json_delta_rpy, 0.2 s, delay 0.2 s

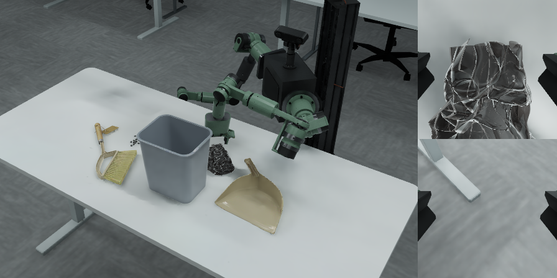R 735 -431 -419, 75 1 -66, 0 -100 -1, 75. L 496 369 63, -3 -37 -93, -100 9 0, 75. Base. Head 41 17. Camera 904 2052 1357, -18 -79 -59, -98 22 0

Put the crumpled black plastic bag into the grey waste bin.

{"left": {"position": {"x": 0.5, "y": -0.8, "z": -5.4}}}
